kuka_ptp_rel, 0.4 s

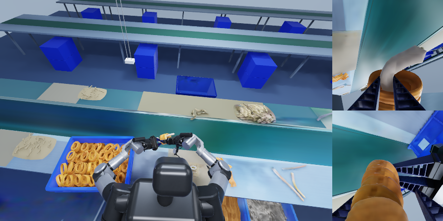R joints -51 -41 38 -94 -70 52 110, 483 10 186, 30 64 -70, -50 73 46, 87. L joints -38 46 -36 -97 69 40 -46, 483 39 150, 46 -63 -63, 89 32 33, 22. Camera -76 11 1264, 64 -1 -77, 3 -100 3

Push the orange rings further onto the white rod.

R: PTP_REL {A1 2.22, A2 -7.45, A3 -4.08, A4 -8.29, A5 -4.13, A6 2.82, A7 1.85}
R: GRIP(88.0)
L: GRIP(0.0)
